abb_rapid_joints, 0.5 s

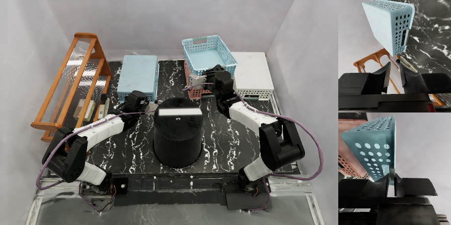R joints 21 88 52 23 12 -86, 464 -200 239, 97 14 -21, 21 3 98, 14. L joints -32 83 45 -3 -25 71, 371 201 132, 81 2 -59, -59 1 -81, 25. Camera -180 4 940, 51 2 -86, -1 -100 -2
T_ROB_R: MoveAbsJ [20.6,88.0,52.4,23.1,12.2,-86.3], vmax, fine, tool0;
T_ROB_R: g_MoveTo 13.7;
T_ROB_L: MoveAbsJ [-31.7,83.1,45.1,-2.7,-24.7,71.2], vmax, fine, tool0;
T_ROB_L: g_MoveTo 25.5;

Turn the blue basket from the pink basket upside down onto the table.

T_ROB_R: MoveAbsJ [5.2,67.8,47.7,11.1,-13.5,-86.1], vmax, fine, tool0;
T_ROB_R: g_MoveTo 0.0;
T_ROB_L: g_MoveTo 26.3;
